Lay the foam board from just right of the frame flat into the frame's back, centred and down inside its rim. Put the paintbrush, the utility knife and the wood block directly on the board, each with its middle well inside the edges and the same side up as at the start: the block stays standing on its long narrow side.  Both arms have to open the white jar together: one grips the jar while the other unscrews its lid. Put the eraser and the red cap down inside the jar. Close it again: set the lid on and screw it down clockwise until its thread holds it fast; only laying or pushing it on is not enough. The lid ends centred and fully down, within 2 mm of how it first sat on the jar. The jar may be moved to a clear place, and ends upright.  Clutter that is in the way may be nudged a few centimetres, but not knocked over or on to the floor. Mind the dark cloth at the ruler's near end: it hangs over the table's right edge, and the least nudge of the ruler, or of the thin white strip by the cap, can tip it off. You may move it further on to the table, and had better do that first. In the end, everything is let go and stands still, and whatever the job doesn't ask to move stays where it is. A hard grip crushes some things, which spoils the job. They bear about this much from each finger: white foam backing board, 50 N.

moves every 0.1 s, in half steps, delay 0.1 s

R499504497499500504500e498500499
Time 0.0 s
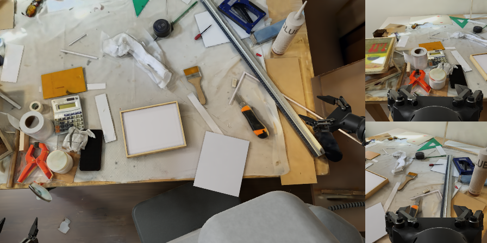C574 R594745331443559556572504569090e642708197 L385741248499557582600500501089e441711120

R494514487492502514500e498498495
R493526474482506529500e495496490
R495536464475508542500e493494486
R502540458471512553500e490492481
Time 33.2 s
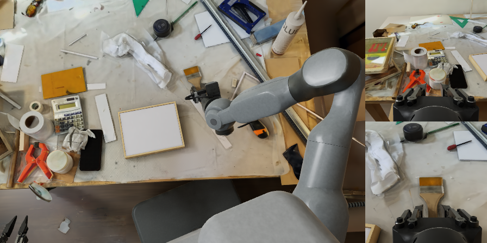C574 R511797369479576561595500532037e585668323 L385741248499558582600500501030e440693118

R503512499498500499463
R502506501498500499463
R504504501500500500475
R504504500500500500479
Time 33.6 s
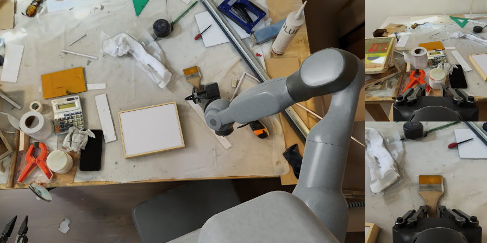C574 R511798369479576561595500532022e584669323 L385741248499558582600500501030e440693118

R504504500500500500479
R503504499500502500479
R503476499
R500450496
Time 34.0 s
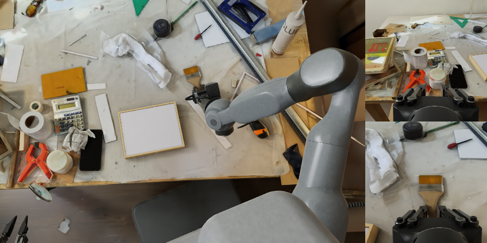C574 R511798369480576561595500532022e585668323 L385741248499558582600500501030e440693118

R483432493
R470432488
R478458491
R487482499
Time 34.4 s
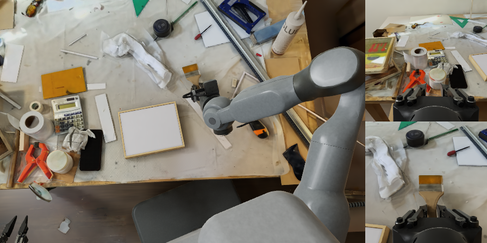C574 R509787367480577561595500531022e587663321 L385741248499558582600500501030e440693118

R498496499
hold
hold
R497496501
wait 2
R490496503500496500490e501498498
R469492507503488503490e498498499
R440484517507478509490e494498500
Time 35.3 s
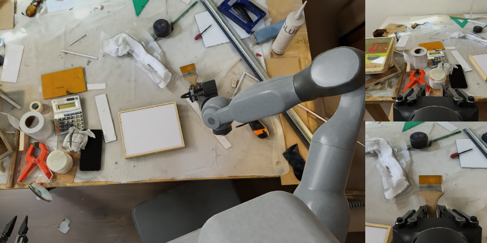C574 R507786366478576561594500534022e586662321 L385741248499558582600500501030e440693118

R415480518510468513490e490498503
R401476512512458513490e486500503
R393476499511450511490e484500502
R393480483510444508490e481500503
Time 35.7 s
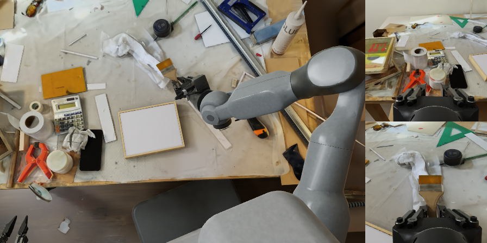C574 R487780368454568557581506559022e584661321 L385741248499558582600500501030e440693118

R395484467510440506490e479500505
R410494450510438502490e477502504
R429506435508436497490e477502504
R452516430506438491490e477502504
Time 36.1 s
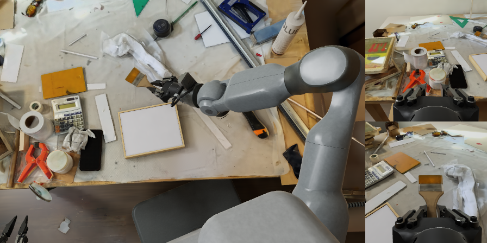C574 R465776358430563533545503589022e580661321 L385741248499558582600500501030e440693118

R476526430503440488490e477502504
R497534432501444486490e480502503
R514538443502452484490e480502503
R525536452501460481490e482502502
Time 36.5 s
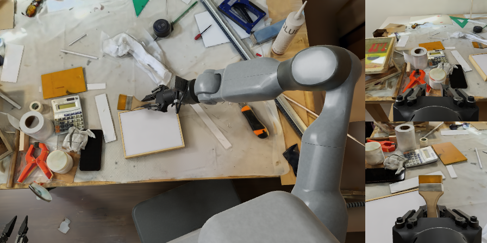C574 R461781342427569502503499600022e576661322 L385741248499558582600500501030e440693118

R529532464500468483490e487502501
R524524477501478487490e488502502
R518518488501488492490e493502502
R509510495e497502501
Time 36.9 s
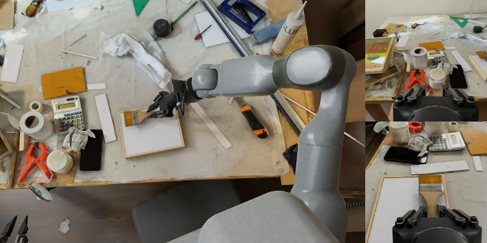C574 R466786335436576488482499598022e574661322 L385741248499558582600500501030e440693118

R504506500
R504506501
R504506501
R502504501
hold
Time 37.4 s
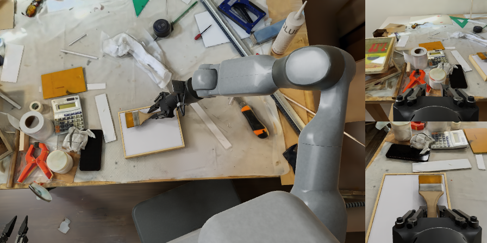C574 R466787335437576488480500598022e573661322 L385741248499558582600500501030e440693118

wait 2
R500512500
R500524500
R501520498
R501512498
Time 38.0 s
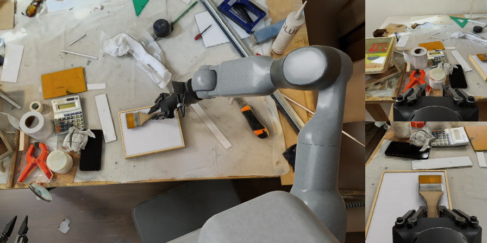C574 R467790335437577488480500598022e573663323 L385741248499558582600500501030e440693118

R497508501
R497506501499500502514
R498502499499500502514
R500502500500500500512
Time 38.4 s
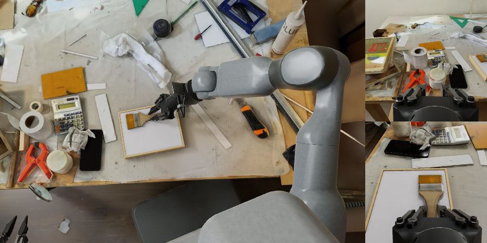C574 R466791335437576487480500598027e572664323 L385741248499558582600500501030e440693118

hold
hold
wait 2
R501476498
R501450498
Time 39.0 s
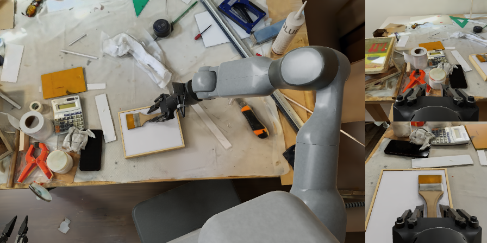C574 R467791335437577487480500598034e573663323 L385741248499558582600500501030e440693118

R514436503499500502520
R528436507501500503520
R522462509502502501513
R506482507
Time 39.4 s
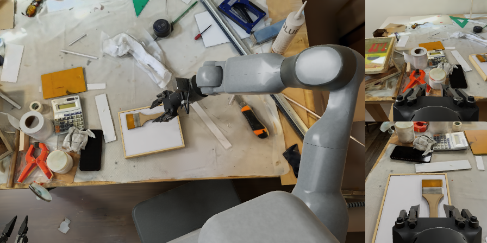C574 R470782334437577487480500598052e578657320 L385741248499558582600500501030e440693118

R500494500
R500496500
R499496502
R499498502
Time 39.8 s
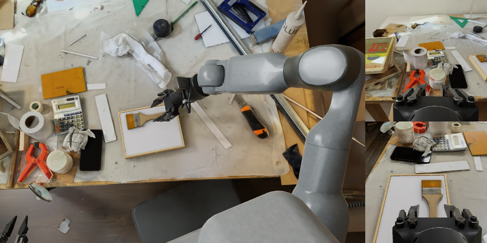C574 R471781334437577487480500598054e579656319 L385741248499558582600500501030e440693118

R509498514500506500500e508496497
R542496547501522496500e530486488
R590494587506544491500e559472476
R640490609505562487500e586464461
R684492605502574484500e607466447
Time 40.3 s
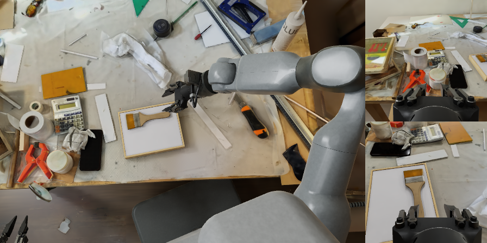C574 R483780347440580503503498600054e587653316 L385741248499558582600500501030e440693118

R714498578498580482500e617472437
R728510532493580480500e622484430
R721520480487574480500e620500425
R690528433479564483500e613514426
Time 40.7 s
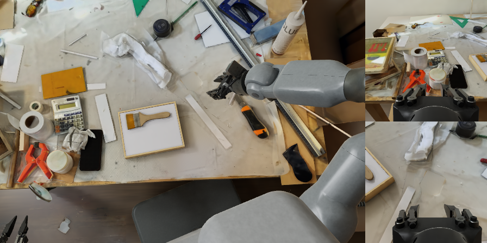C574 R529783360464588530557495582054e609649304 L385741248499558582600500501030e440693118

R648534403475552486500e597526433
R604530395477540489500e578530445
R563524405479526494500e557528458
R528512440487512499500e534520473
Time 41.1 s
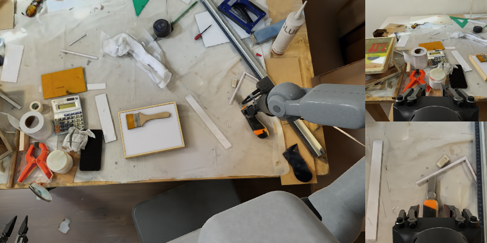C574 R558790341486596523581498558054e626652293 L385741248499558582600500501030e440693118

R509504478e515508489
hold
hold
hold
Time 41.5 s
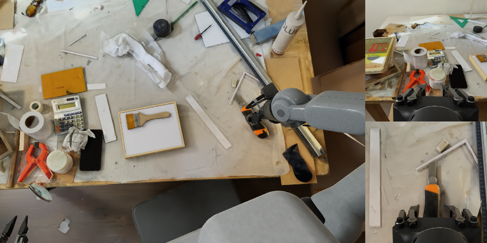C574 R561791336486597520583500555054e630654290 L385741248499558582600500501030e440693118

hold
R499508502
R501516503500496500500
R503526499
R504528500e487506521
R503530499e485506522
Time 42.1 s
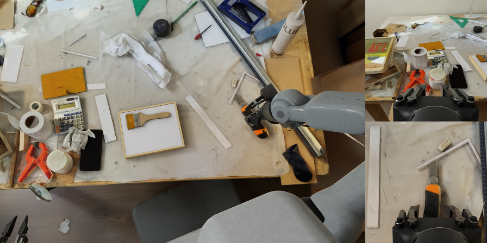C574 R560794336485597520582501557054e630656291 L385741248499558582600500501030e440693118

R504518500
R503512499
R501510503
R503508503501500498460
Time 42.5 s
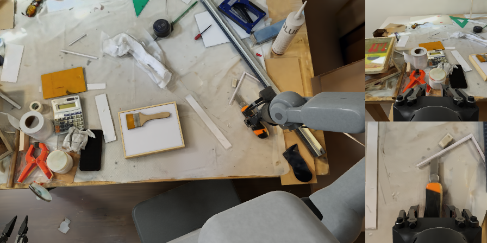C574 R560797336485597520582501557054e628657293 L385741248499558582600500501030e440693118

R504504501501500498460
R501502503500500500460
R502500501500500500461
R504500501501500498461
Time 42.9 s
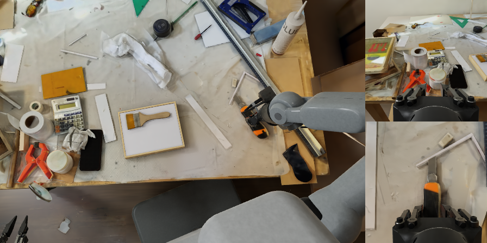C574 R561798336486597520582500557039e628657294 L385741248499558582600500501030e440693118

R504502501501500498461
R504498495
R507494488
R508492486
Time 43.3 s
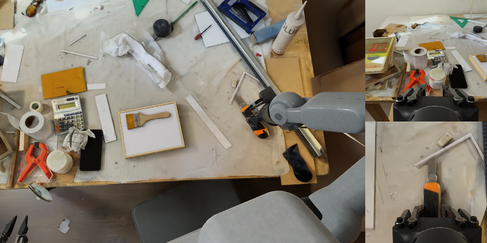C574 R562798336487597520583500556039e628657293 L385741248499558582600500501030e440693118

R506490490
R504466495
R500442500
R496454509
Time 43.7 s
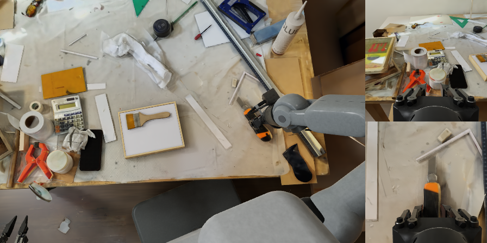C574 R563794333487597519583500556039e629654290 L385741248499558582600500501030e440693118

R499480508
hold
hold
hold
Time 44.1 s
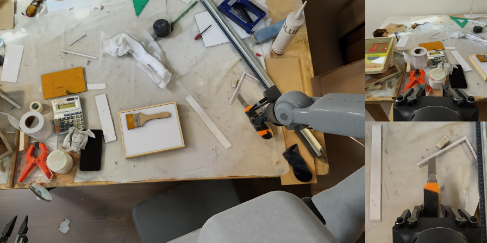C574 R563790334486597520582500557039e629651288 L385741248499558582600500501030e440693118

hold
R496494509503498499490e492494503
R486482535506488496490e473478515
R464468565512474492490e441460535
R432456585515458489490e407448551
R386456577514444486490e376448565
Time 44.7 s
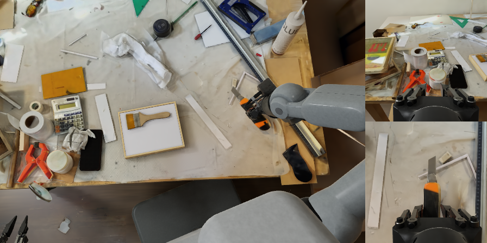C574 R557785342486596523574494567039e621646292 L385741248499558582600500501030e440693118

R338468557511434487490e346458575
R290488510504426491490e325478577
R262510456497422492490e316502574
R251530400490422494490e316524563
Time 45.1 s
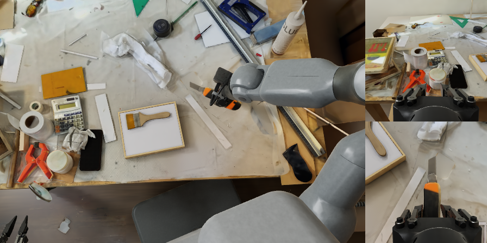C574 R521779349481596521535487593039e592639305 L385741248499558582600500501030e440693118

R268540359486428499490e328540550
R303540341482440502490e353548535
R354532357484454502490e389544521
R413520405489472500490e431532511
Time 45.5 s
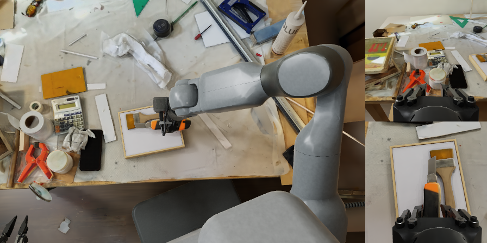C574 R479785322476597500489497599039e562645314 L385741248499558582600500501030e440693118

R464510460496488500490e470516505
R490504494
hold
hold
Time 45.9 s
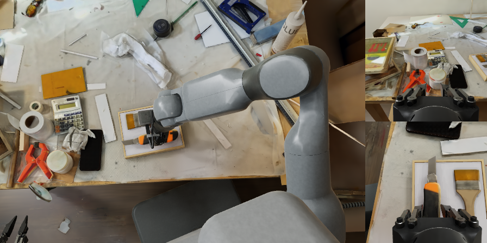C574 R471787314476597495480500598039e555648315 L385741248499558582600500501030e440693118

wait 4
R500512500
R500524500
R503522499
R501514498
R499510502e486498497
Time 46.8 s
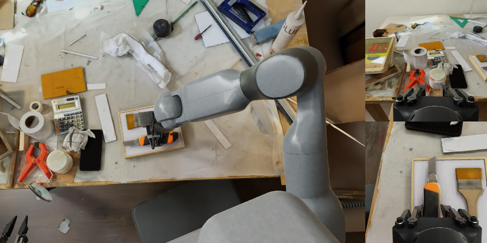C574 R471790314476597495480500598039e554650316 L385741248499558582600500501030e440693118

R499506502500500500514e489496496
R502502501501500498514
R502498501501500498512
hold
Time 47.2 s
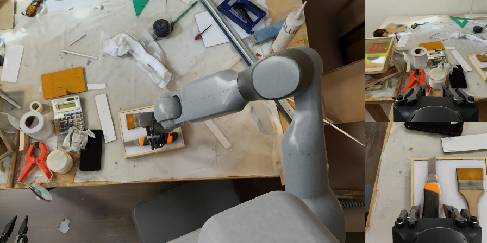C574 R471791314476597495480500598050e552650316 L385741248499558582600500501030e440693118

hold
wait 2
R502476501
R500450500
R513440501501500503537
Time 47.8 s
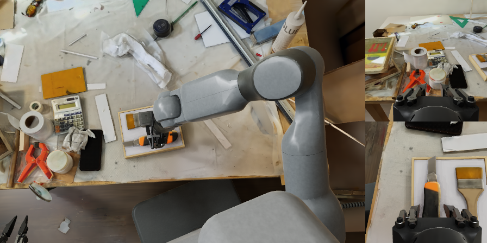C574 R471788314477597495480500598052e553648315 L385741248499558582600500501030e440693118

R529444498501500503537
R524468499500500500526e523466481
R508488501500500500508e503482488
hold
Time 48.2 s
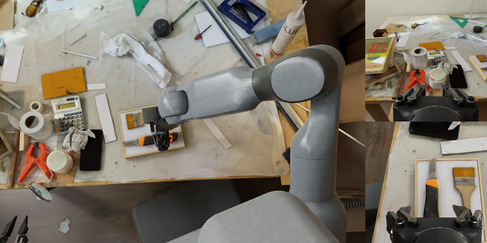C574 R475780314476597495480500598088e559641311 L385741248499558582600500501030e440693118

hold
hold
R515498500501504498500e503490493
R556490500501512492500e510464474
R609478502501520481500e521434448
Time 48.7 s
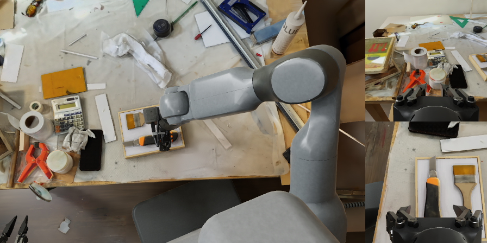C574 R478779313478597495483501598088e559639309 L385741248499558582600500501030e440693118

R650466506503530475500e530414424
R672456501503540475500e537406405
R673450491502546477500e542410394
R655450484503546482500e540424393
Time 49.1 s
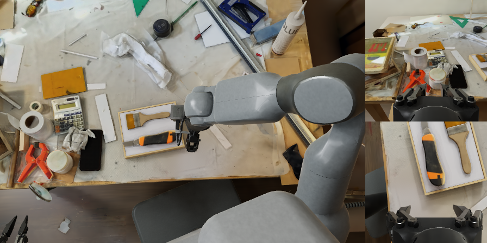C574 R508773312493600498508502600088e565624295 L385741248499558582600500501030e440693118

R620460479503538488500e536444409
R575474484502524494500e523468440
R532488495501510496500e510486474
R508496501
